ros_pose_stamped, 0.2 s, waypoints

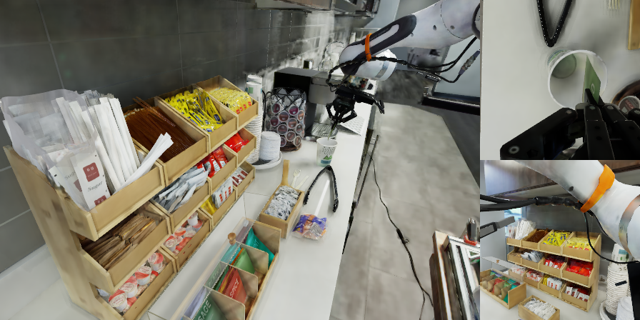R 515 -473 181, 19 7 -98, 96 19 20, 1. Camera 362 608 571, 42 -77 -48, -87 -49 3
pose: {position: {x: 0.5151, y: -0.4726, z: 0.1814}, orientation: {x: 0.629, y: 0.771, z: 0.088, w: 0.054}}
gripper: {position: 0.0013}

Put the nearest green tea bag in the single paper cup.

pose: {position: {x: 0.5174, y: -0.4819, z: 0.1360}, orientation: {x: 0.621, y: 0.776, z: 0.088, w: 0.067}}
gripper: {position: 0.0005}
